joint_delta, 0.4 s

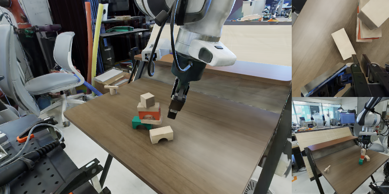R joints -5 42 -11 -98 21 125 26, 594 -123 75, -17 23 -96, 82 58 0, 13. Camera 288 -391 334, 56 69 -45, 74 -66 -9

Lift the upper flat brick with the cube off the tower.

R498523504516520512525506
